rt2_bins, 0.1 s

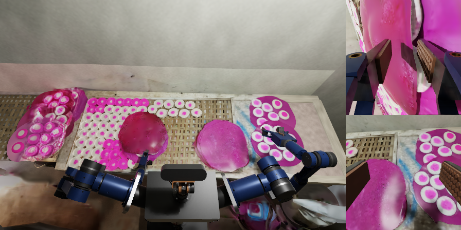R 318 -506 354, 76 3 -65, -2 -100 -7, 75. L 285 217 37, 80 -5 -60, -59 12 -80, 31. Camera -188 32 1352, 51 0 -86, 1 -100 0

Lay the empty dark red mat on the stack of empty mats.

0 128 128 128 128 128 128 1 129 128 128 128 128 128 147
